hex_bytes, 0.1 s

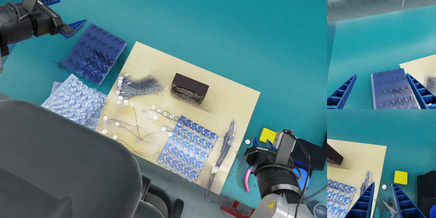R 298 752 69, 14 74 66, 98 1 -22, 33. L -275 644 439, 50 59 64, 78 1 -62, 101. Camera 893, 0 98 22, 100 0 0

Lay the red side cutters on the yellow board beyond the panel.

7308158067F37B682AAEB800800800800800800000
